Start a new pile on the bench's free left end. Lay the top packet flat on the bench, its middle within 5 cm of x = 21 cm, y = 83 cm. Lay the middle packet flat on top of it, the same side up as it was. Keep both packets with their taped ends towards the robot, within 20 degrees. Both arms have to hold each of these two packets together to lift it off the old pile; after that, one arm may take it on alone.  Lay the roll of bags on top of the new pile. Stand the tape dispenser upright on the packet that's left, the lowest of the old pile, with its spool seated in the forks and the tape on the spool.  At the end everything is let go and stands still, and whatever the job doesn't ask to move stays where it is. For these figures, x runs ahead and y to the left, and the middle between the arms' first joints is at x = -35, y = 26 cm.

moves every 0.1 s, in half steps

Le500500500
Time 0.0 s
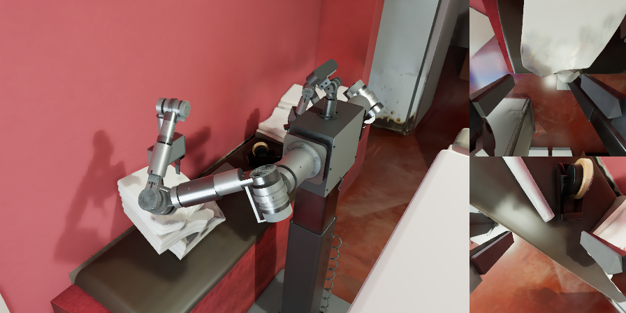C534 R571791719479597515494483598080e634780714 L438736559500600500558500582080e432716505

R502498506 L498502497498496497500e500500497
R502498506 L493504497498494494500e500500497
R501498504 L490504497499492491500e499502496
L488506497497490490500e501502494
L484508495496486488500e501502494
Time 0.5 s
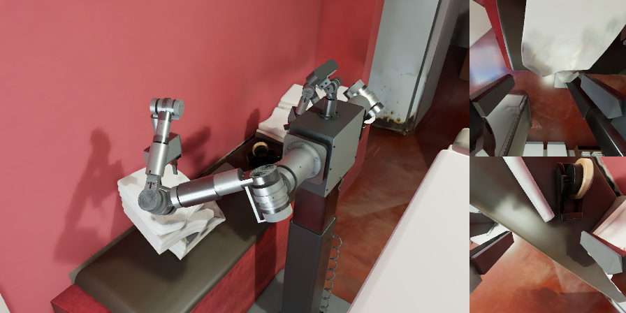C534 R571791719479597515494483598080e634780714 L435737559505600499552498585080e432716505

L481510494497484485500e500502493
L480512492497482482500e500502490
L476512490496480481500e500502490
L475514489496478478500e501502492
L475516489497476475500e500502490
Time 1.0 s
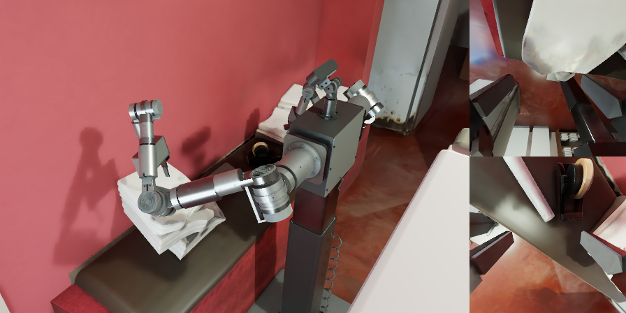C534 R571791719479597515494483598080e634780714 L429740557523597499536493593080e432717503

L472518485496472474500e500502490
L471520484495472472500e500502490
L472522481496470471500e502502489
L470524479498468470500e501504487
L471526477497468468500e501504487
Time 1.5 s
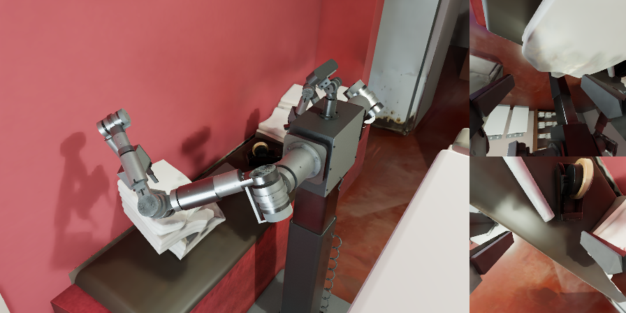C534 R571791719479597516494483598080e634780714 L422746553547588505508490599080e432717500

L474528474497466465500e501502487
L475530472499464464500e501502484
L475532469499464464500e501504484
L479534468499464464500e501504484
L484534467499462461500e501504484
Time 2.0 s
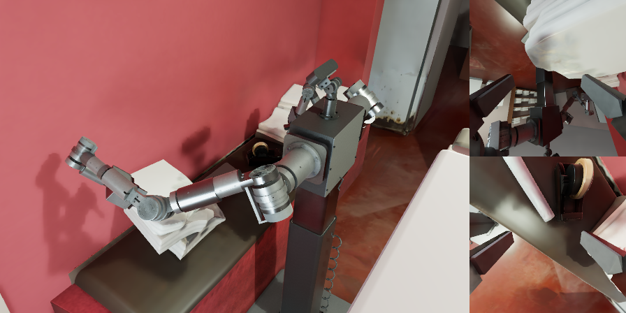C534 R571791719479597516494483598080e634780714 L416754546568569523473495596080e433718496

L486536463499460461500e503504483
L490536463499460461500e503504483
L495538462501460460500e503502483
L497538462501458460500e501502484
L502538462500458458500e502502486
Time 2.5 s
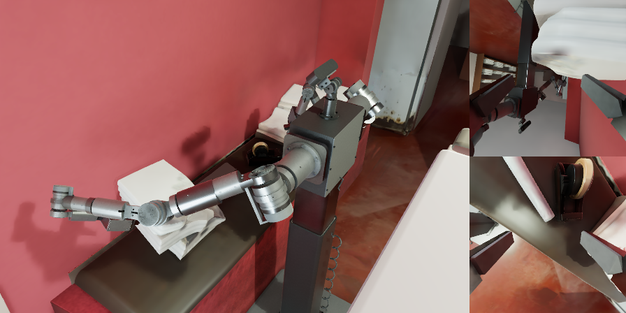C534 R571791719479597516494483598080e634780714 L414763537575542550441510580080e433719492

L508540460501458457500e501500492
L512538459500458458500e502502496
L518532470502458459500e503504490
L520526476505460459500e503508483
L524528472504460458500e503508483
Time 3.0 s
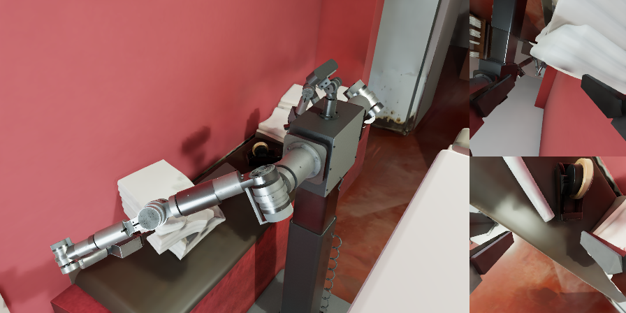C534 R571791719479597516494483598080e634780714 L418772529562514577424534555080e434719489

L531538465497462458500e502504486
L534530473500460458500e502500486
L535524477502460459500e504500485
L538520480501462460500e504502485
L540518484501464460500e502500486
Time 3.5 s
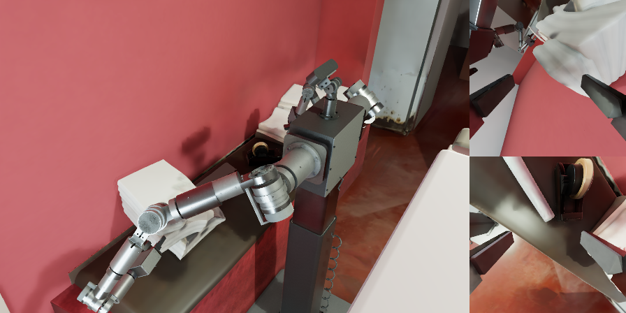C534 R571791719479597516494483598080e634780714 L427780523534496594428563529080e435720485

L542514487501466460500e504502485
L542512490499466461500e502502486
L541508492500466463500e503502488
L543504494501468464500e505502486
L542502497501472464500e505502486
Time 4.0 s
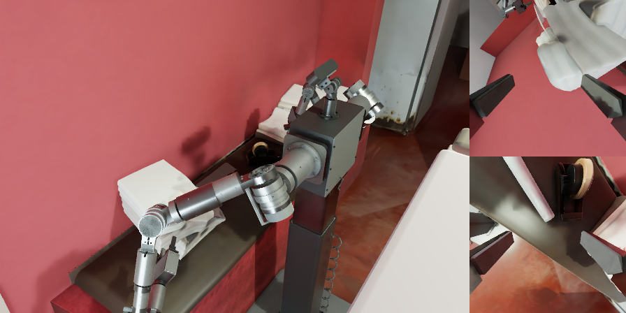C534 R571791719479597516494483598080e634780714 L439782521503489599448585511080e435721482

L540498501501474464500e503502488
L538496502501474467500e502502489
L537494503499476468500e503502490
L535494504501478470500e503500490
L531492505502478472500e503502488
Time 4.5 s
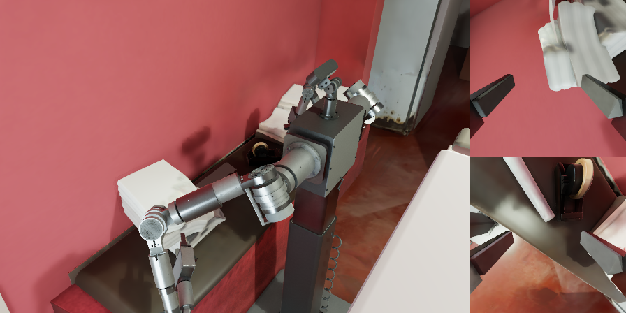C534 R571791719479597516494483598080e634780714 L448781523479491597473596503080e436721480

L528490505501480474500e503500490
L526488506500484476500e503500493
L522490506499486478500e501500494
L519490506502486482500e503500493
L516490505501488484500e503502493
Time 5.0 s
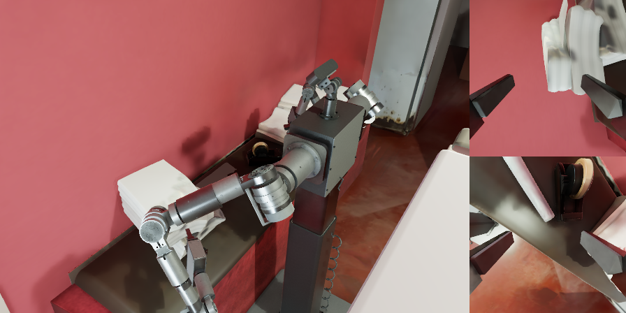C534 R571791719479597516494483598080e634780714 L455778525465496594492600501080e437722478

L514492505499490486500e501500494
L510494503499492488500e502500496
L506494501501494492500e502500496
L503498500e500502497
Le500500497
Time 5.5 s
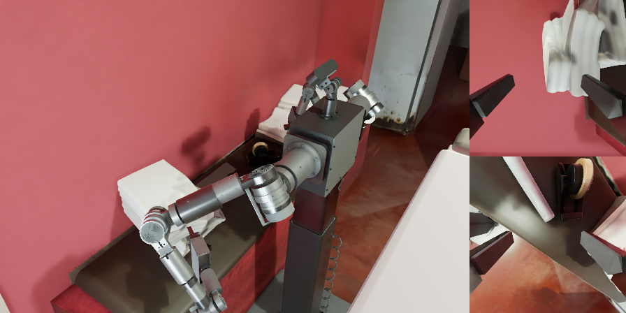C534 R571791719479597516494483598080e634780714 L457777525460499592499600501080e437722477

hold
hold
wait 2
R491500491498498501460 L495500511
R485500483498496504460 L492502523500496500500
R467498465494494509462 L483504554500492500500
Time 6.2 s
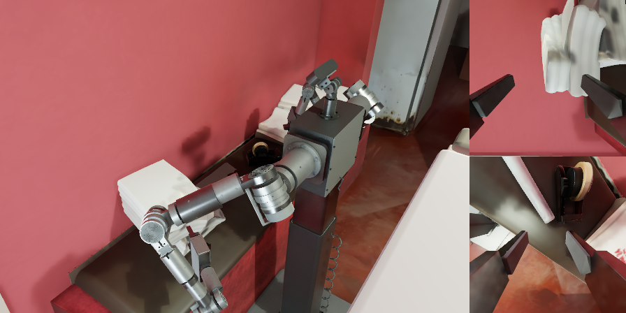C534 R569791718477596515493484598038e633780713 L455778528457500591499600500080e437722479

R451498446492490513479e488502497 L476508579500490500500
R432496423488484518492e481504491 L473504589502490499500
R424496415487482519500 L473504586502490499500
R414494404486482522500 L476500569501494502500
R413494400485480523500 L480500551e494494539
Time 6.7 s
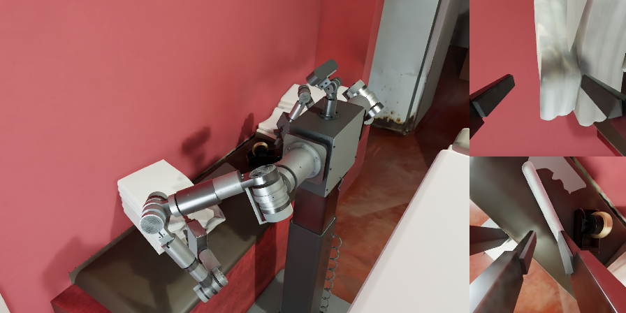C534 R549789698459591500482492598025e626784706 L448780548450500587499600500080e435721488

R413496397485480523500 L480498544e495490534
R413496397484480522500 L482498543
R415496396484480522500e478520449 L481496536
R415496396484480522500e483518448 L484496529
R416498398484480522500 L492498516502498499460
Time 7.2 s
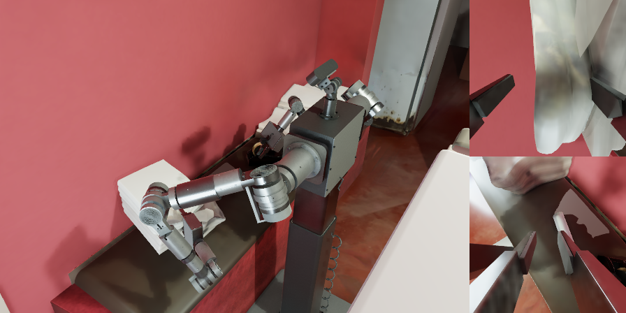C534 R526787672442579479465499594025e620789693 L444780556450500587499600500070e434718494

R415496396484480522500 L496498505502498499460
R415496396484480522500 L500500500500500500460
R415496396485482523500 L500500500500500500460
R418498397484482522500 L500500500500500500464
R418496397484480522500 L500500500500500500467
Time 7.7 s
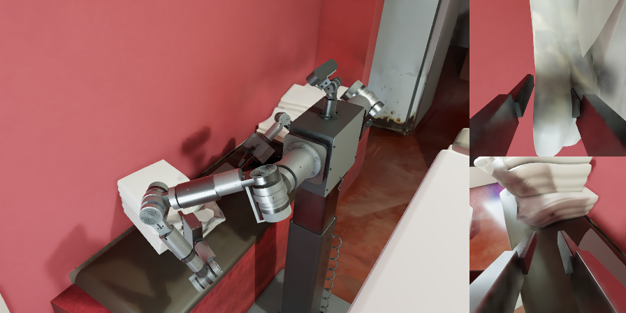C534 R503786646432560459449501586025e614792678 L444779557450500586499600500032e434718494

R416496398484480522500 L500500500500500500468
R418496397484480522500 L500500500500500500468
R418496397485482521500 L500500500500500500469
R415496399484482519500
R413498397486484515500
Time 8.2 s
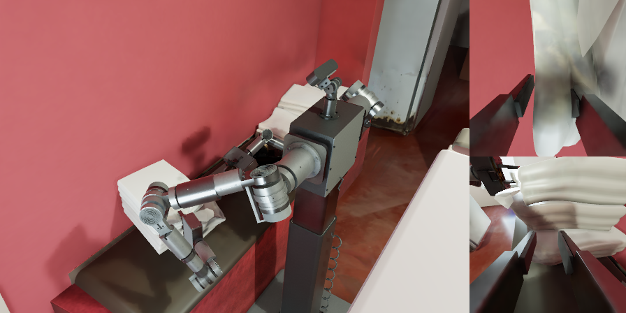C534 R480786621431540440435500576025e605791665 L444779557450500586499600500032e434718494

R411502401489488513500
R417506409496492508500
R423512417
R440506435e450472489
R459502450e464478504
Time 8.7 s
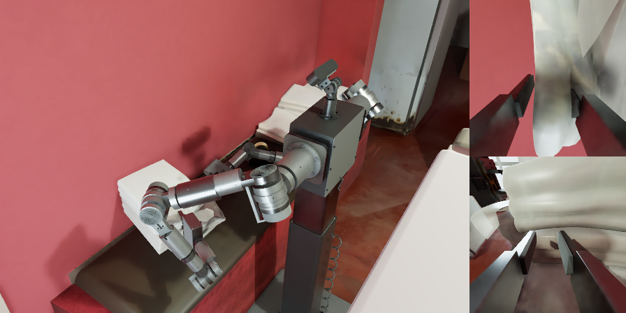C534 R462787600432534435431500573025e591784656 L444779557450500586499600500032e434718494

R472502471
R478500479
R482498478
R484498482e483490515
R492498489e490494520
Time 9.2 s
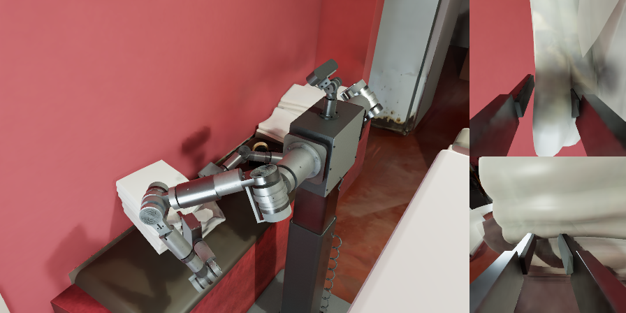C534 R456788597431535436432500573025e586781657 L443779556449499586499600500032e434718494

hold
hold
hold
R498500497
R495500496
R496484495 L500490500
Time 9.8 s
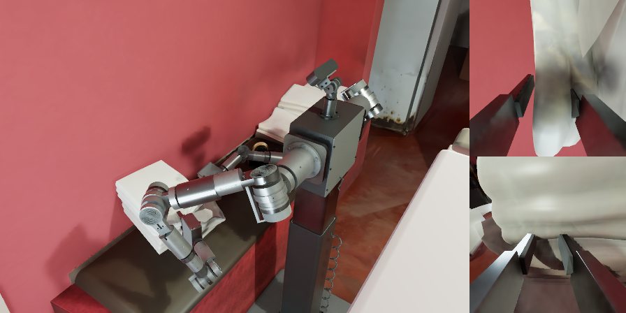C534 R455788596432535436432500573025e584780658 L443779556449500586499600500031e434717494

R499470496e489492525 L501480502501502502490
R499454496e485488533 L501466502505502504490
R499444498 L501456502505500506490
R498438497 L500454500505500506490
R496436495 L498452501505500506490
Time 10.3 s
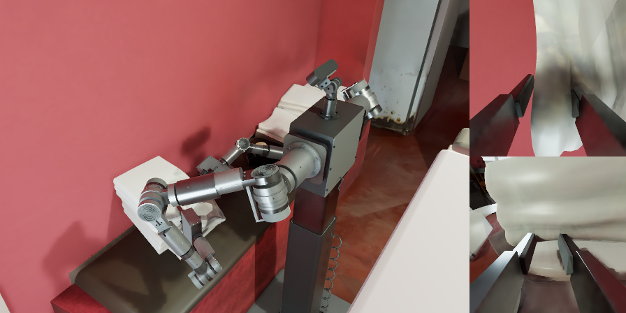C534 R456778596432536436431500573025e580777663 L443770556449495586498600505031e433712492

R489444481e471476518 L489458488505500506490
R482450468e465470513 L481464474505500506490
R472472454 L472482458
R465488441 L464494447
R475494452 L458500439
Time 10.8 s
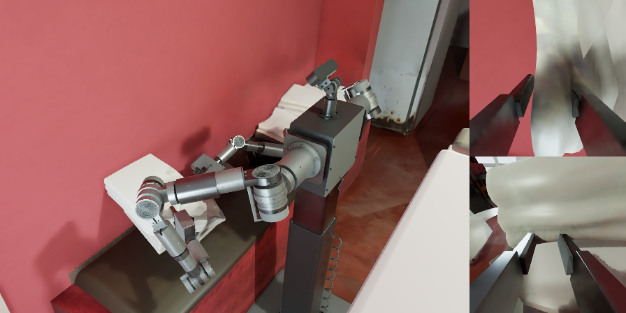C534 R449771586432536436431500573025e573770662 L437765546449492586497600507031e433706488

R487492468 L457500437498502504490e493494535
R503494493e494494519 L452500426e495492521
R513498511e504504536 L445500417
R528502539 L439500408
R544504557 L437496402
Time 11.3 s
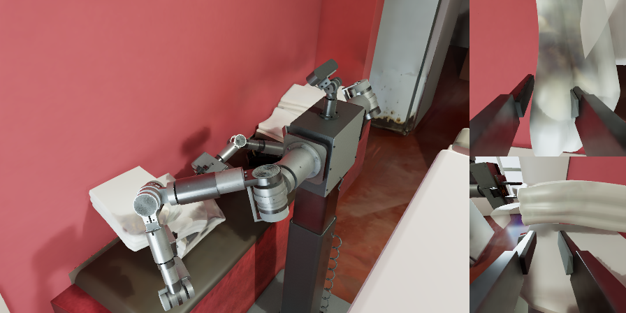C534 R453767587432534435430499572025e574771665 L423765526451493587498600507031e433703486

R558508577498502501500 L437496402498500504490e505500469
R565510586 L437496402e504510475
R555536573e560536563 L443502411
R544556554500504497500e558534547 L443502411
R532590531 L458520432
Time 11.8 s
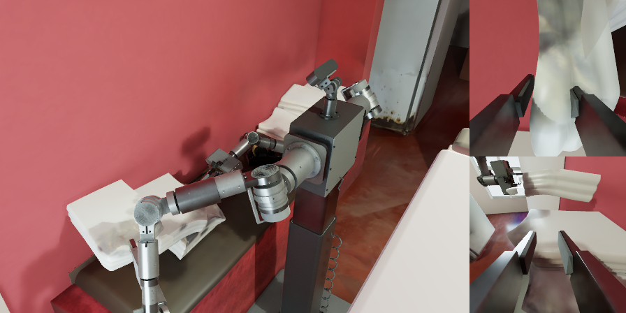C534 R466775603431533435431499573025e588780678 L408766503452493587497600507031e435705476

R522610516500504500500 L473538453500502503490e509550479
R520624508499506498500 L488538477e505550494
R521626505498506497500 L500534493
R518610502 L502516499
R516592501498504497500 L500504500
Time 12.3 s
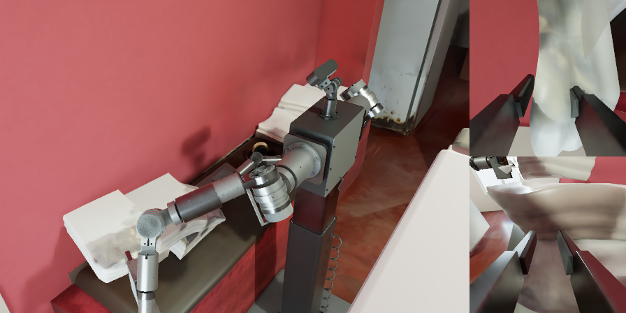C534 R470803605429533438434499575025e600789674 L405773498452493588497600506031e436713473

R510560500
R509540499
R504516499
R500504500
hold
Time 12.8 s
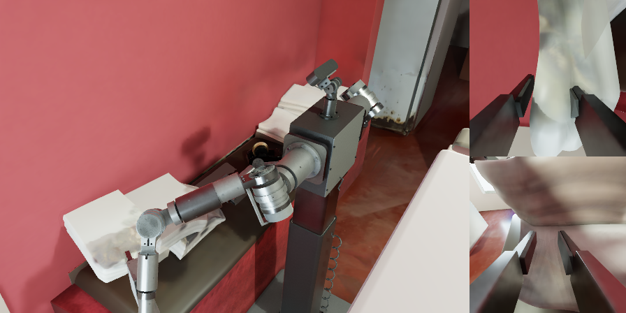C534 R471810605428533439435500576025e603790672 L405773498453493588497600506031e437714473

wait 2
L500512500
L500524500
L502552499
L502576499
L503598498
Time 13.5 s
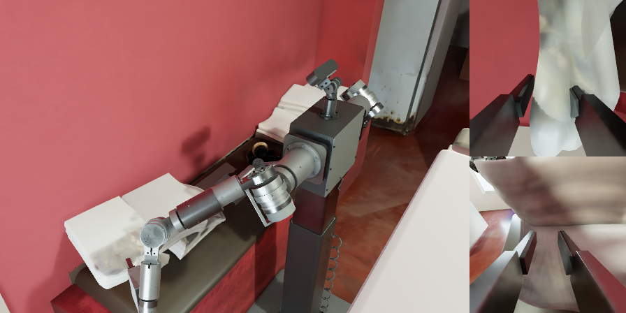C534 R471810605428533439435500576025e603790672 L405785498452492588496600507031e439725472

L503610498
L504616499
L506618498
L509608499
L510600497
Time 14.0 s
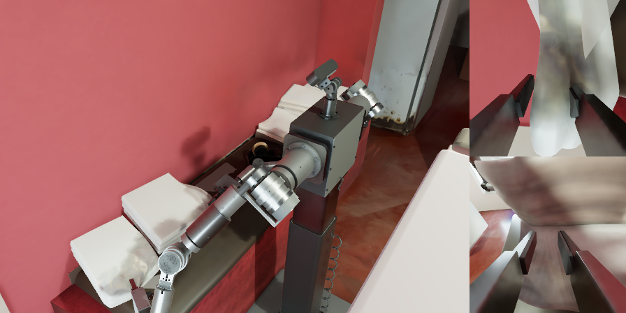C534 R471810605428533439435500576025e603790672 L404812498452492588496600507031e451750470

L509580499498500497490
L510562500495500496490
L510550510495498496490
L510544517496496498490
L515526534498492497490
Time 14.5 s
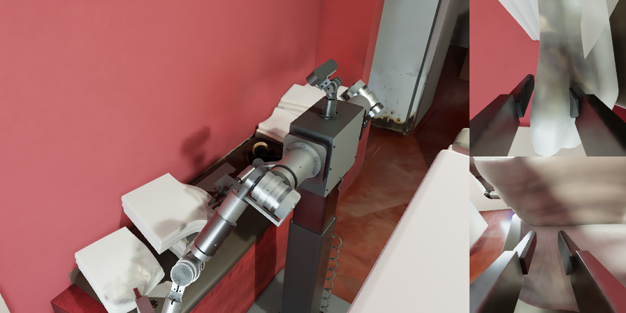C534 R471810605428533439435500576025e603790672 L406826501450496587498600503031e458760470

L521512546496488498490
L516502553496484498490
L514502554495484496490
L512500543498490497490
L508498531499494498490
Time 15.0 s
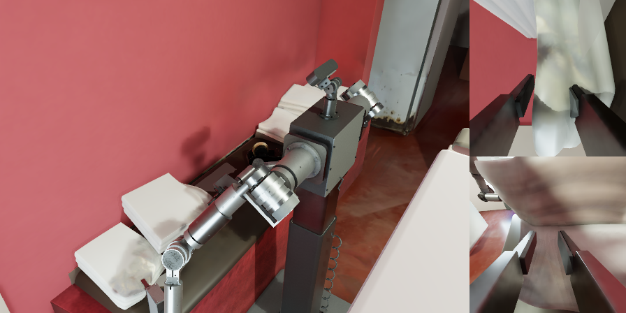C534 R471810605428533439435500576025e603790672 L410827512440500580499600500031e451755480

L505502514
L502502506
hold
hold
hold
L500506500496500495540
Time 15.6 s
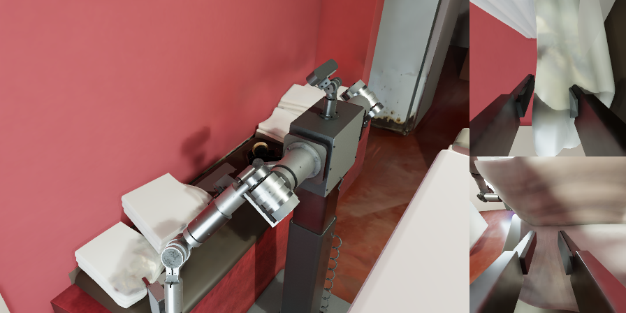C534 R471810605428533439435500576025e603790672 L410827513440501580500600499035e449754482

L500508500494500492540
L499510498490500490539
L499514498483500487515
L498516501479500485500
L497516502478500484500
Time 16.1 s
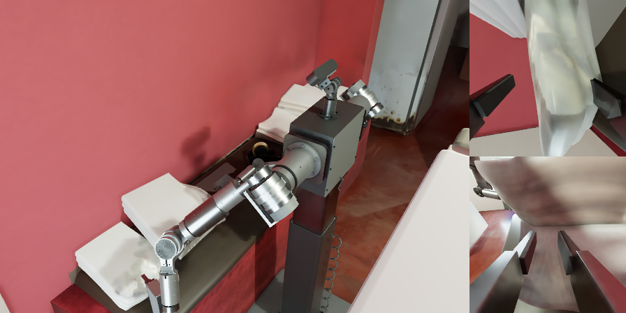C534 R471810605428533439435500576025e603790672 L411831513441518578511598485079e445747485

L497516502482500486500
L497514502486500488500
L498510501491500491500
L498506501495500496500
L507504490
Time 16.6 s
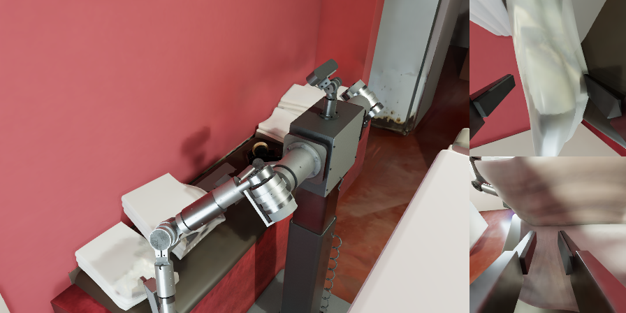C534 R471810605428533439435500576025e603790672 L410834513442530576518595476079e441741488

L516502481
L532502459
L545502440
L558492443503498500500
L566482455504498502500
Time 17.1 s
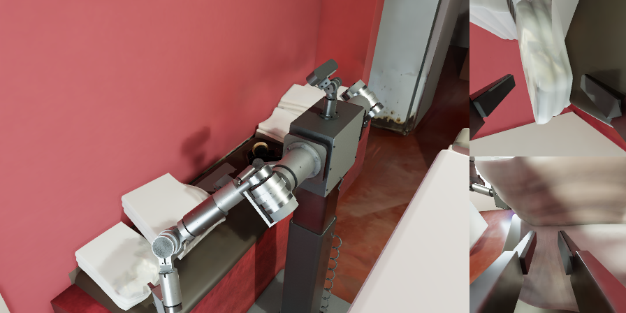C534 R471810605428533439435500576025e603790672 L420832504442528577516596478079e444745483

L575462485509498506500
L583444509514496509500
L589434524518496512500
L594430531518496512500
L594436545516496508500
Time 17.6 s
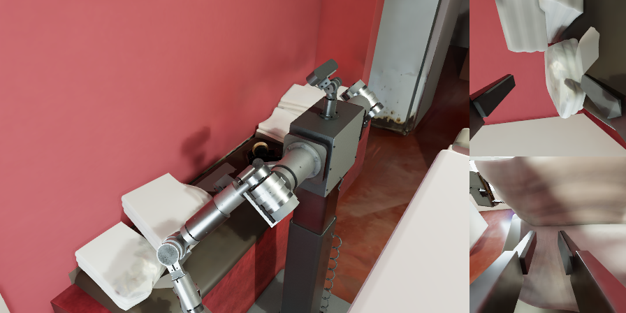C534 R471810605428533439435500576025e603790672 L442815507438510578505600491079e447751482

L591440558515496507500e514524509
L582448576514498505500e512520513
L571450584511496505500
L566458598506496501500
L563468608503498498500e509520543
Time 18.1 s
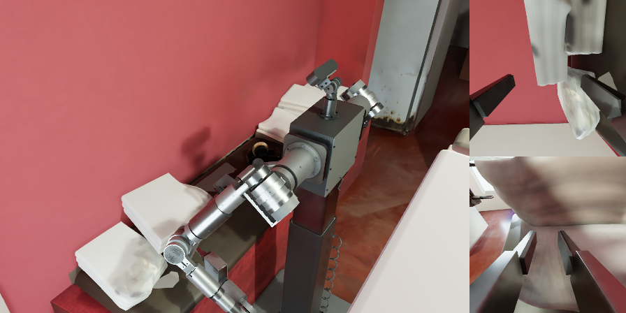C534 R471810605428533439435500576025e603790672 L463802529435501576499600498079e451758490

L549474598e509512523
L533478580503496498500
L524486554
L517492534e507506493
L509496516e502500479
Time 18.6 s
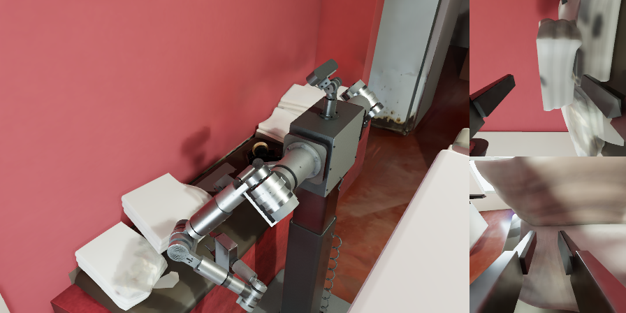C534 R471810605428533439435500576025e603790672 L470797545435499576500600500079e452760495

hold
hold
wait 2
L493502507
L486502515
L470502534
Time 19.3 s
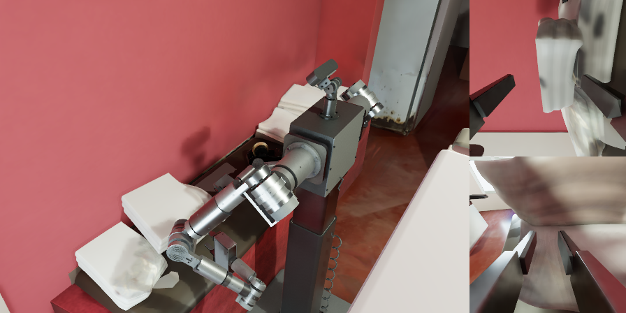C534 R471810605428533439435500576025e603790672 L468798547435500576500600500079e451758494

L456504549e480470500
L456500549502500503500e480470500
L458498540
L467498536
L472496533
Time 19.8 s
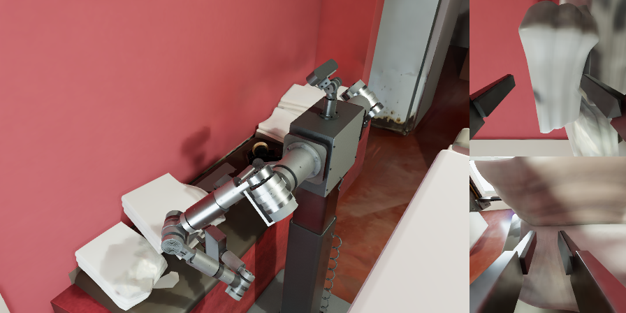C534 R471810605428533439435500576025e603790672 L459799558434500576500600500079e447752496

L472498530
L472498530
L477496526
L482496520
R492500489502502499500 L491498511500500500460
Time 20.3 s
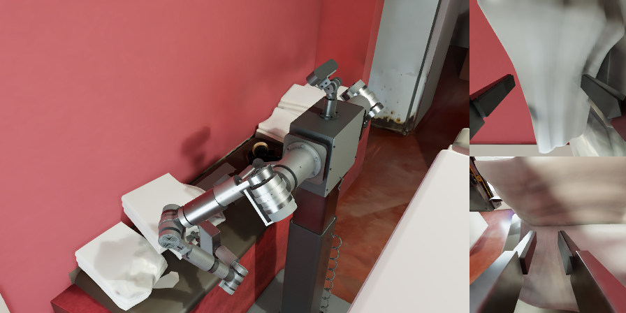C534 R471810605428533439436501576025e603790671 L453799564434500575500600500070e445748498

R483500480 L498498504500500500460
R470496465501502502500 L500500500502500499460
R460496458501504502500 L500500500502500499460
R466496460 L501500502500500500465
R475494469 L500500503500500500469
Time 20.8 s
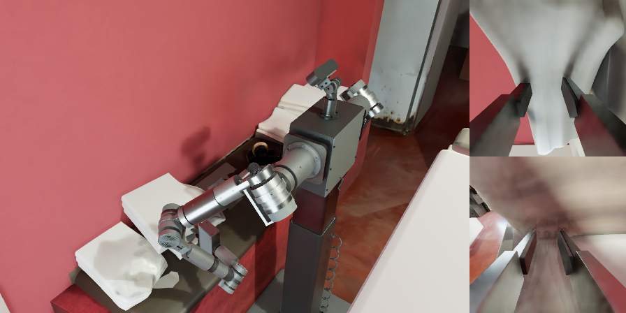C534 R463811598426534441438500578025e597788666 L453799564434500575500600499030e444748498

R478496479 L500500500500500500471
R480498482 L500500500500500500471
R489496488e485492503 L500500500500502500471
R498496494e494496509
hold
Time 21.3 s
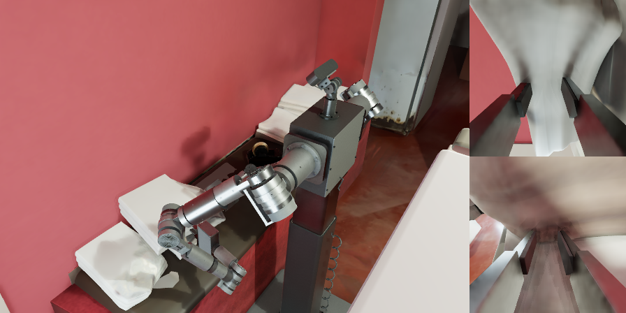C534 R460811597426534442439500579025e593786665 L452799563434500575500600500029e444747498

hold
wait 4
R500486497 L501488502
R500472497 L501476502501500502490
R500454497 L501464502502500503490
R500442497 L501458502504500505490
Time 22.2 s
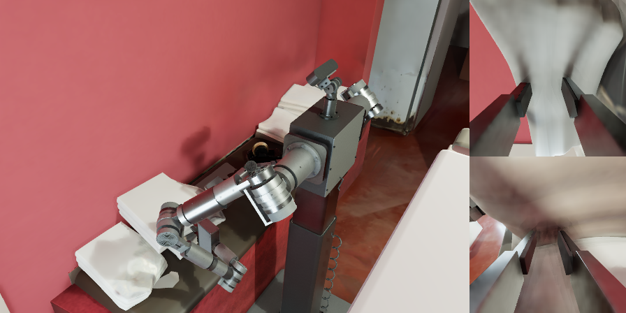C534 R460805596426535442438501579025e592785666 L453794563434499575499600501030e443745497

R498438497 L498454501
R495438496 L497454500501500504490
R482450481 L487462485501498504490
R470460465501496502500 L479472471502496503490
R459480450500492500500e443462487 L468488456500492503490
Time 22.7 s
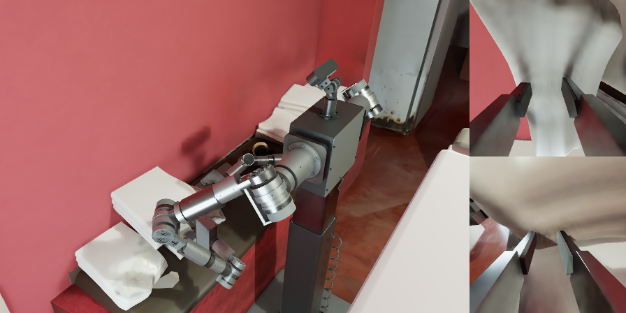C534 R456795591428535441437500577025e586781665 L449785559432496574497600503030e441740494

R452494444501490502500e439456477 L461502446498492501490
R465500459 L456508438498492501490
R479494471 L452506434500490503490
R499496496 L444508419500488503490
R514498512 L436510408500486503490
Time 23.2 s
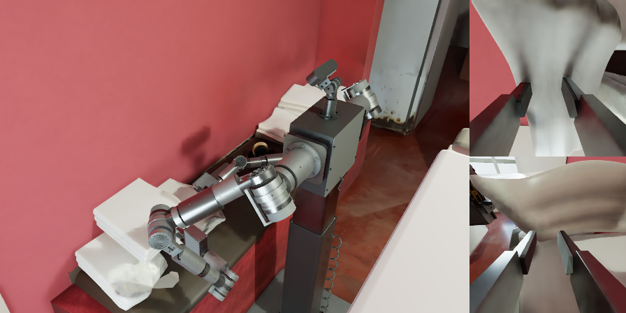C534 R451792583430534437433499574025e579776663 L438788543427496568498600504030e440735483

R536500536 L433510403497486502490
R554504555 L434510405497486502490
R574506575 L445516421497488502490
R586506588 L457526437497490502490
R584508602507504493540 L475544466497494500490
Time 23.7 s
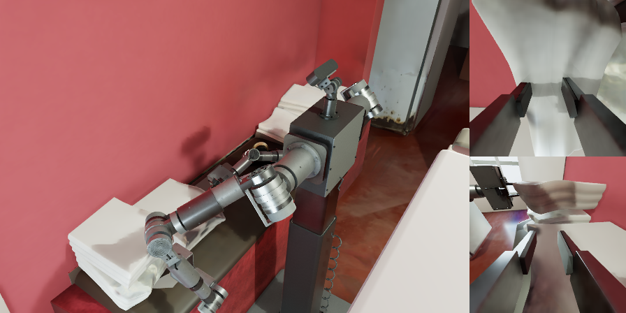C534 R468792598430535437433500574034e592783677 L424793523420498560498600502030e442731472

R580510607513504488540 L491558487
R572504613521504488530 L500552497496500498490
R567504617523504484509 L503542500
R564500616524504482500 L501530502
R564500616526504481500 L501528502497500500490
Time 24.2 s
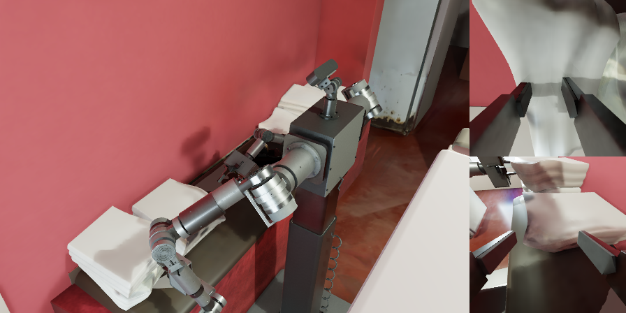C534 R488794626437557447435497576073e603782698 L423803522420498560499600502030e444737473

R564502616524504482500 L503516500
R564504616524504485500e533478560 L502504499
R563512615521504488500e543484553
R564518612518504487500
R566528612518506487500
